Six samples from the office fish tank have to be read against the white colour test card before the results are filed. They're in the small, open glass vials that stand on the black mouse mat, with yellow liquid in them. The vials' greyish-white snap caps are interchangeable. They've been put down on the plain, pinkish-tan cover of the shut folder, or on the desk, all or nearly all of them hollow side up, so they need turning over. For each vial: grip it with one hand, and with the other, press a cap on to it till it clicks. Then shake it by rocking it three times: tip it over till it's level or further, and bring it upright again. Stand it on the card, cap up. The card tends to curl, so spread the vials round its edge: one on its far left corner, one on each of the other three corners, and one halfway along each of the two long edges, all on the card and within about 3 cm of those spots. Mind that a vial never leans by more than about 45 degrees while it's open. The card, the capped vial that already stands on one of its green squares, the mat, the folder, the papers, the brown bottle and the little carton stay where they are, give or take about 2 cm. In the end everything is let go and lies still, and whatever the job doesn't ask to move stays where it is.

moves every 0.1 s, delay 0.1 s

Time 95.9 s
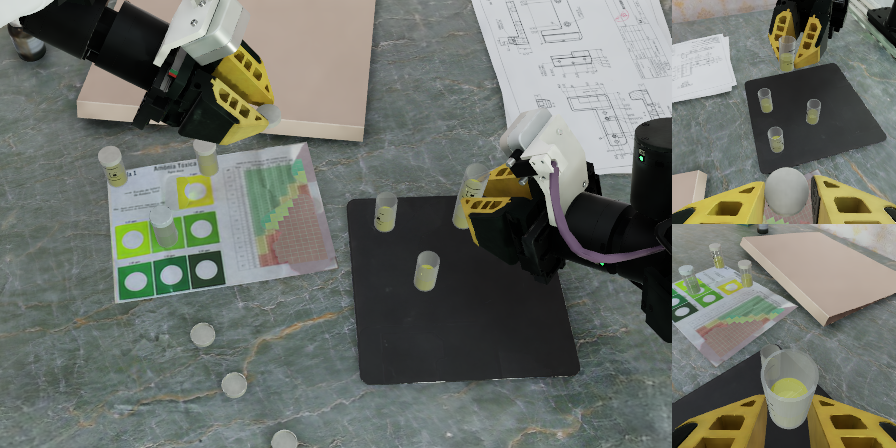C556 R535650357427539556559495581019 L493635366587547483478504402022

R468504495492485498490 L504508495494503501490
R464504498493485498490 L504508496494503501490
R462505502494485498490 L504509495494502501490
R462505504496486499490 L503509494494502501490
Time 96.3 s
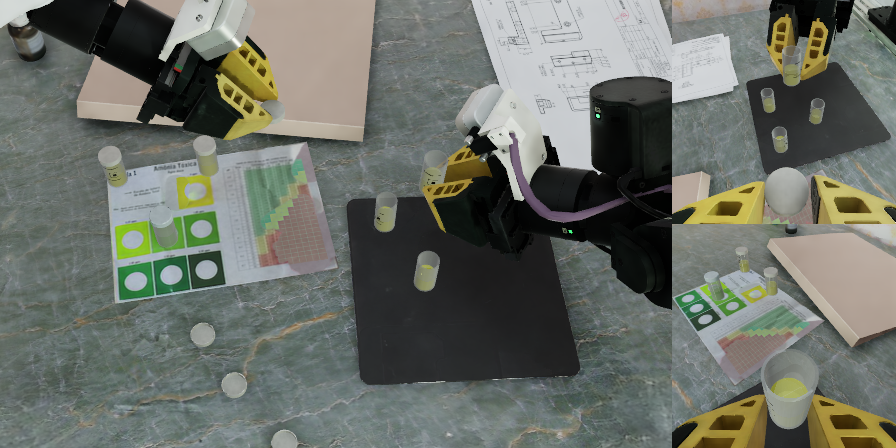C556 R525649359421543544548498587019 L493636367586547482477504403022

R462505504496486499490 L503508494494502501490
R466505502496487499490 L503508494494502501490
R472503501497488499490 L503508493495502501490
R477502499497489499490 L503507491495502501490
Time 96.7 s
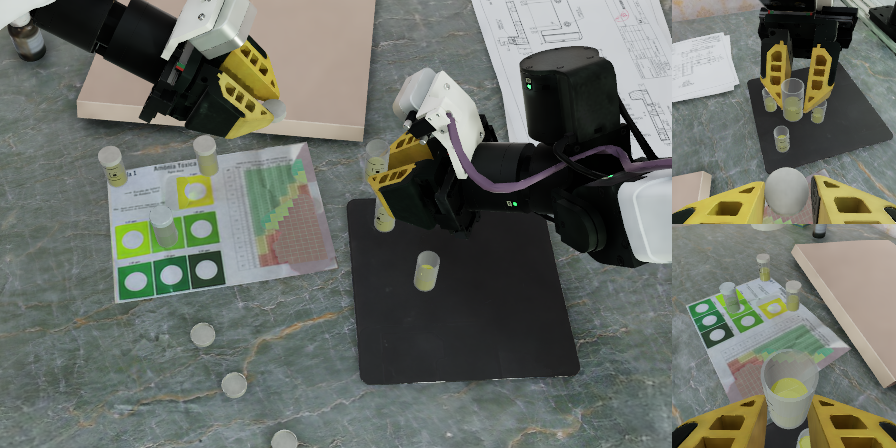C556 R513650362417544535538499593019 L494636368586547481477503403022

R482504497496491499490 L503507491495502501490
R485505495496492499490 L502506492495502500490
R489506495496493499490 L500506495496501500490
R490506495496493498490 L499503497
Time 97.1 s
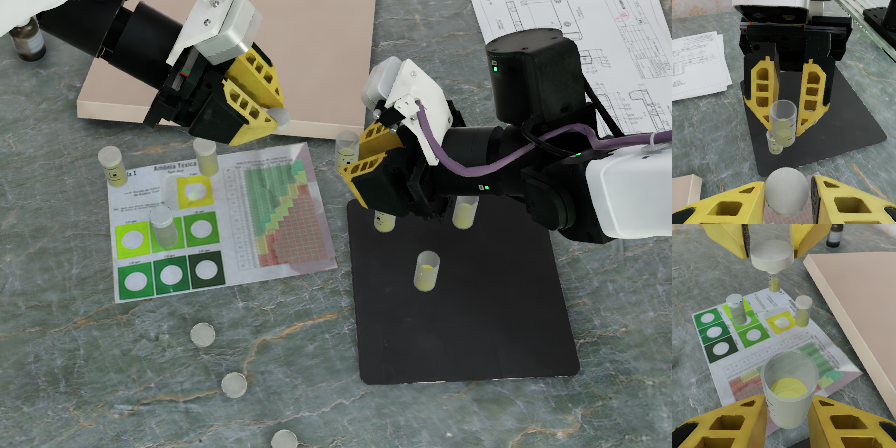C556 R508650364415543530532498595019 L494638366586547479476501403022

R490505496496494498490
R490504495496494499490
R490505495496495499490
R492506494496495499490
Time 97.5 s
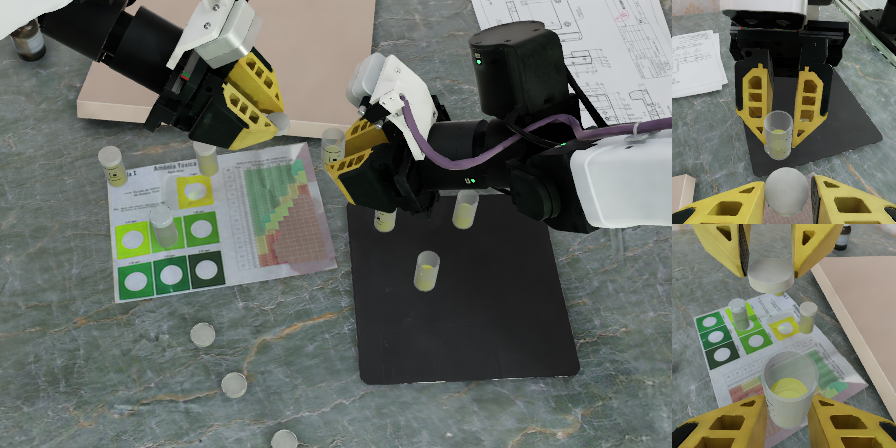C556 R505650365414543527530498596019 L494638366586546478475499403022

R494505495496496499490
R497504495496496499490
R498503495496497499490
R499503495496497499490
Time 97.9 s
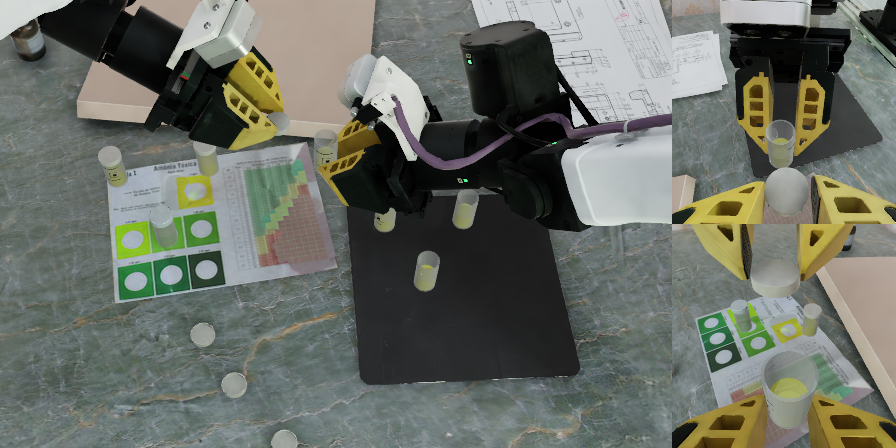C556 R503650365414543526528498596019 L494638366586546478475499403022

R499504494496497499490
R499504495497497499490
R499504496498498499490
R500503497
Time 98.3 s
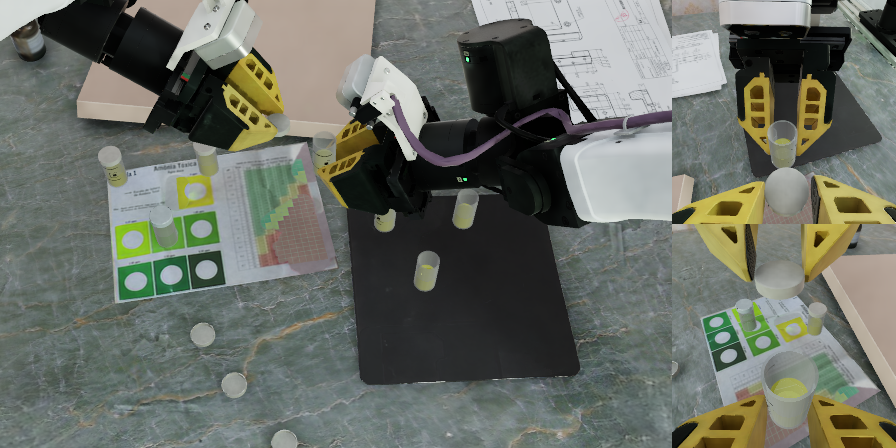C556 R503650364413544524527501596019 L494638366586546477475499403022

hold
hold
hold
hold
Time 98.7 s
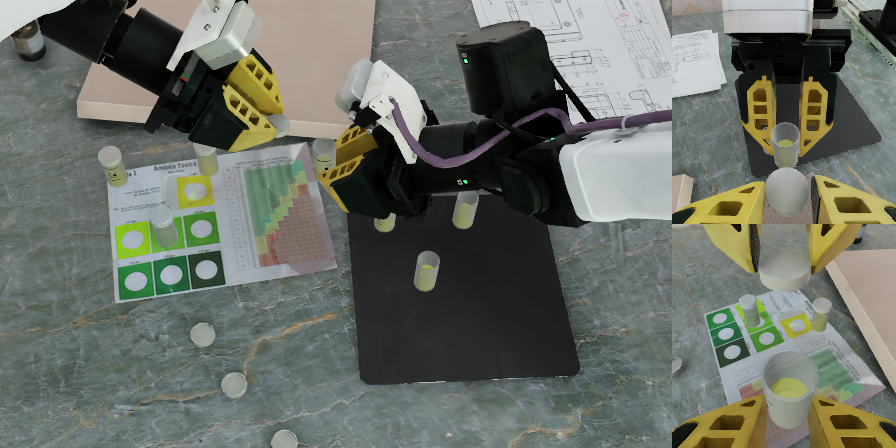C556 R503651363414545522526502597019 L494638366586546477475499403022

R496499501
R491499502
R488499504
R487499506501501500490
R488499508
R487498509501503499490
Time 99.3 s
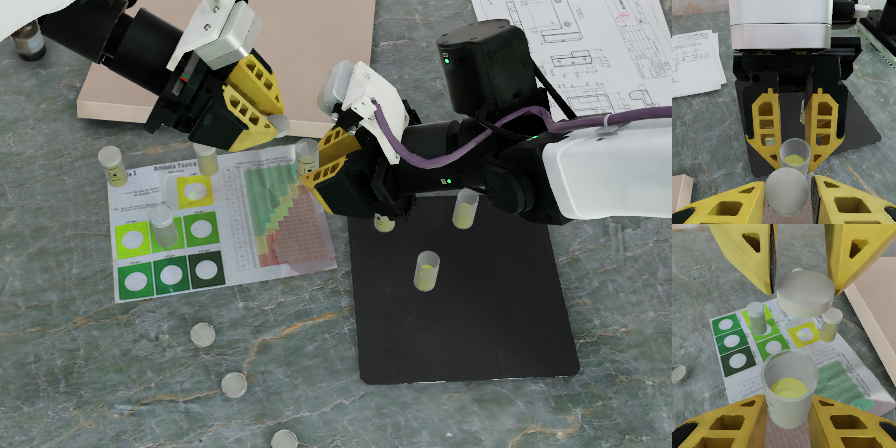C556 R499651362413545520522501597019 L494638366586546477475499403022

R487497510501504499490
R488497510500505499490
R492499510499505499490
R495498510499505499490
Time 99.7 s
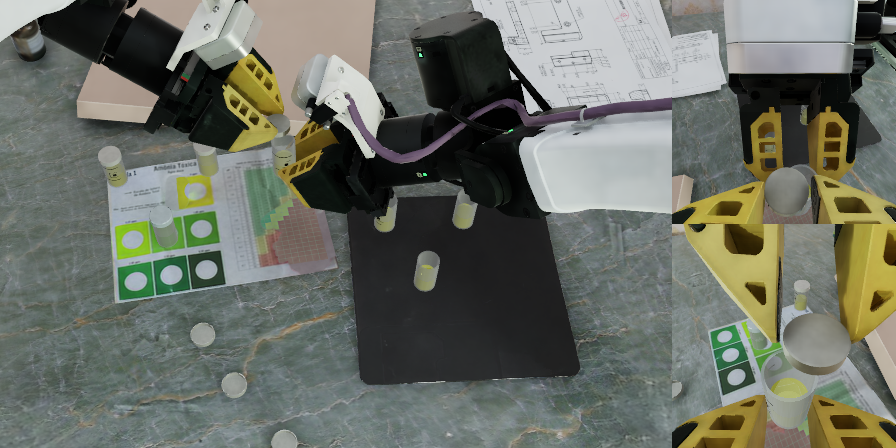C556 R494650363412544519521499598019 L494638366586546477475499403022

R498497509499505499490
R500497507499505499490
R500496506499504500490
R501494505499504500490
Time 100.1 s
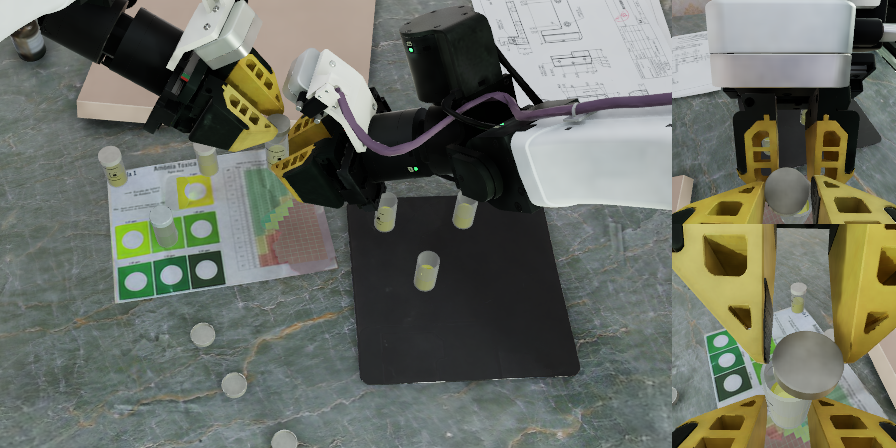C556 R493649364413545520522500597019 L494638366586546477475499403022

R501492505500504500490
R501490505500504500490
R501488506501503501490 L500502500500500501490
R500486506502503502490 L499503500
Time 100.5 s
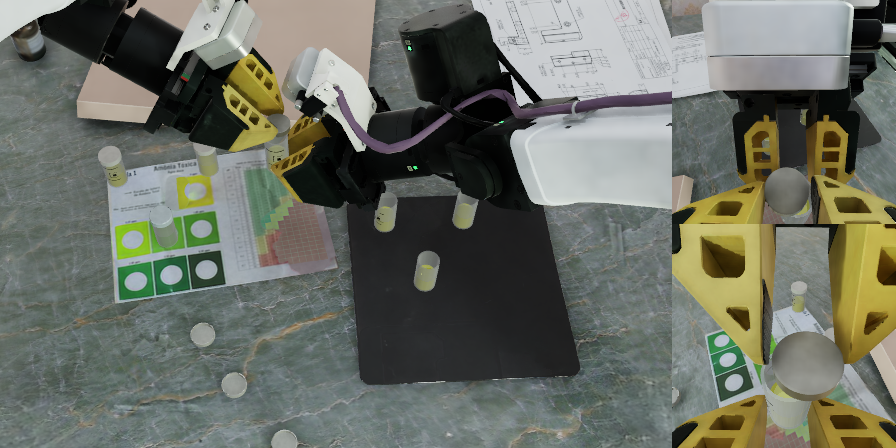C556 R493649364413545520523501597019 L494638366586546477475499403022

R500484507503503502490 L499504500500500502490
R499482507504503503490 L499505501
R499480508504503503490 L499506501500500503490
R499478508505503502490 L498507501500500503490
R499478508505503502490 L498507501500500503490
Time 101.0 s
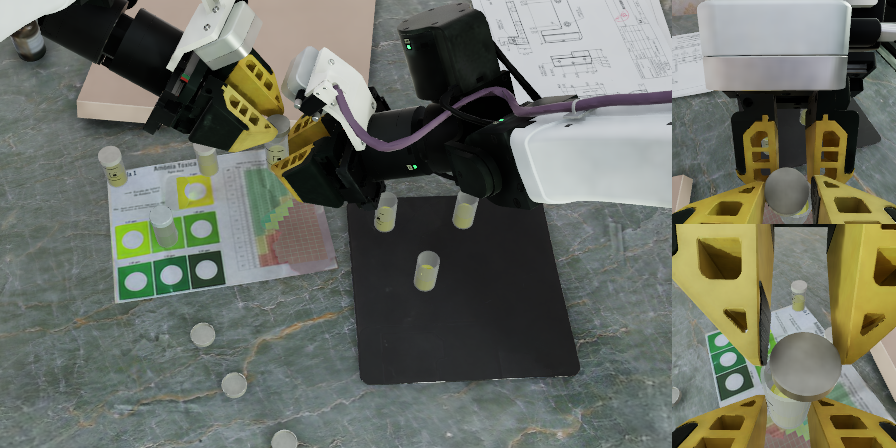C556 R493649364414546520523501597019 L494638366586546477475498403022

R499478507505502503490 L498507501500500503490
R498480506505502504490 L498506501500500503490
R498481506505502504490 L498506501
R498481506505502504490 L498506501
R498481506505502504490 L498506501
R498480505505502505490 L499505501
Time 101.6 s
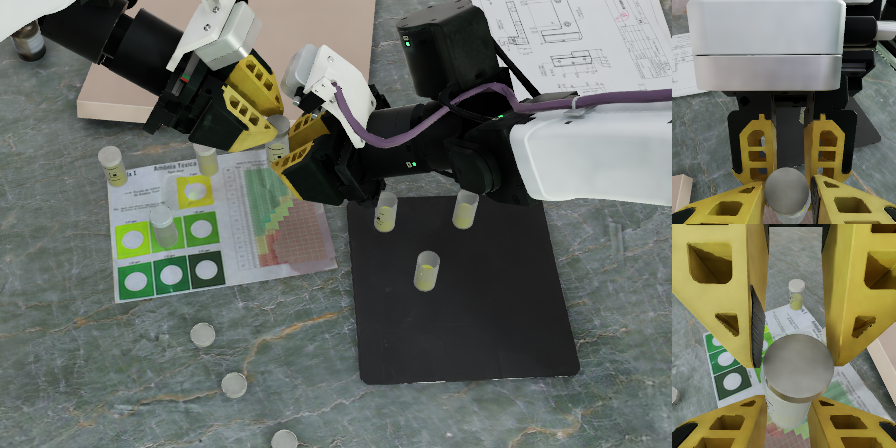C556 R493649365414547520524501597019 L494638366586546477475498403022

R498480505505501505490 L499504500
R498480505505501505490 L499504501
R498480505505501505490 L499504501
R498482504505501504490 L499503501
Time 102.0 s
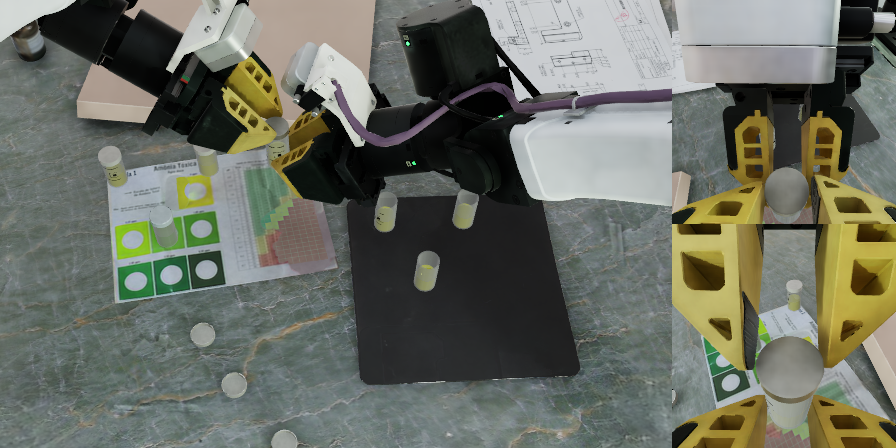C556 R493649365414547521524501597019 L494639365585547477475498403022

R499484503504501503490 L500502501
R499485503505501503490 L500502501
R499485503505500503490
R499487503504500503490 L500502501
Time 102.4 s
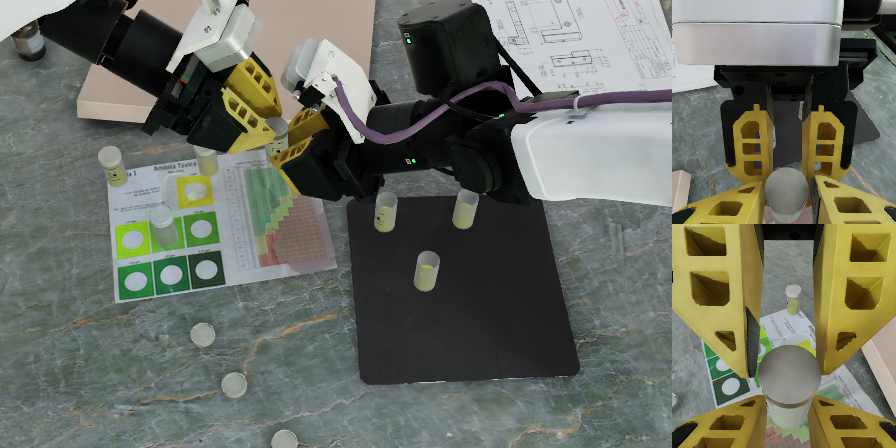C556 R493648365414546522525501597019 L494639365585547477475498403022

R499488503504500503490 L500502501
R499489503504500503490 L500503501
R499490502504500503490 L500503501
R499491502503499502490 L500504500
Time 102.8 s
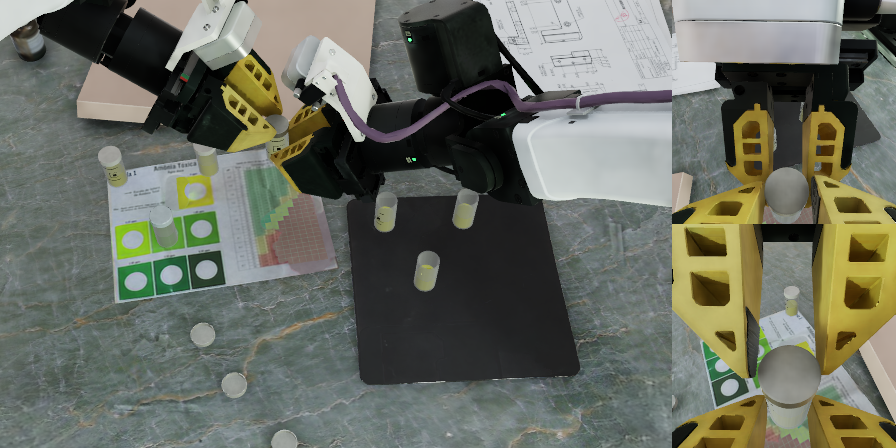C556 R493647366414546523526501597019 L494638366586546477475498403022

R498492502503499502490 L500504500
R498492502503499502490 L499504500
R498492502503499502490 L499504500
R498492502503499502490 L499504500
R498493502503499502490 L499504500
R498493502503499502490 L499504500
R498493501502499502490 L500504500
R498493501 L499505500
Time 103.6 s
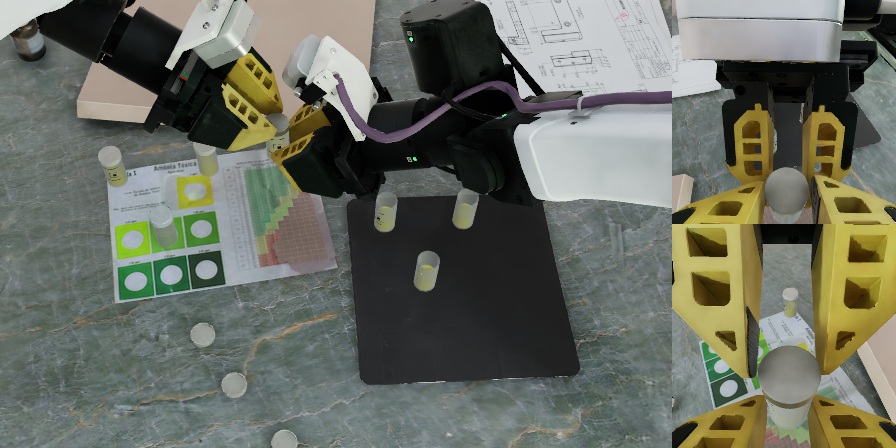C556 R493647366414545523526500597019 L494638366586546477475498403022

R498494501 L499505500
R498494501 L499505500
R498494501 L499505500
R498494500 L499505499
R498495500 L499506499
R498495500 L499506499
R499495500 L499506499
R498495500 L499506499
R498495500 L499506499
R499496500 L499506499
R498496500 L499506499
R498496500 L499506499
R499496501 L499506499
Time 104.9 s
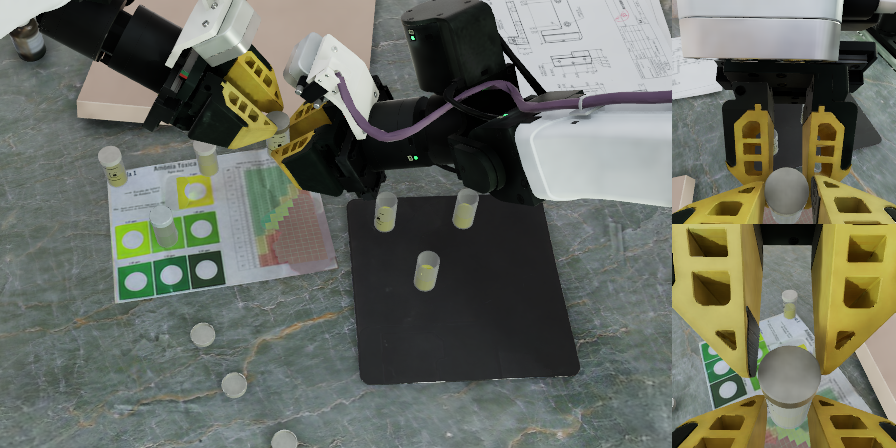C556 R493646366414545523526500597019 L494637366586546478475499403022

R498496501 L499506499
R498496500 L499506499
R499496501 L499507499
R500502500500500499490 L500503499500500501514
R501507498498500498490 L501500499500500500505
R501507498 L501500499500500500506
R504525497494502494490 L503498498
R504529498493503493490 L506499495
